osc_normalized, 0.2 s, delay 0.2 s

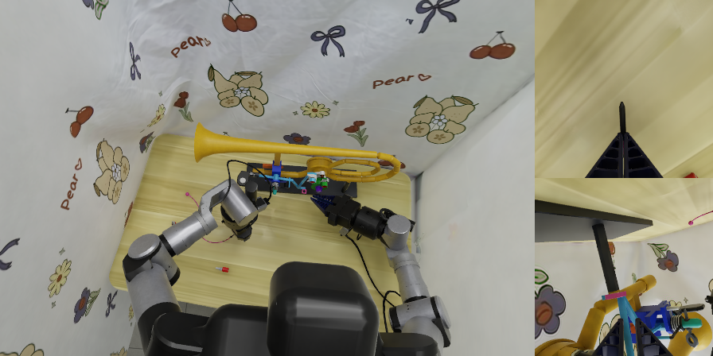R 488 -81 119, 45 83 -34, -82 53 21, 11. L 375 167 47, 1 0 -100, -77 -64 -1, 3. Camera 20 56 1292, 41 2 -91, 7 -100 1

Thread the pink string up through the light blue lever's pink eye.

[-0.001, 0.002, 0.001, 0.000, 0.000, 0.000, 0.80, 0.000, 0.000, 0.000, 0.000, 0.000, 0.000, 1.00]
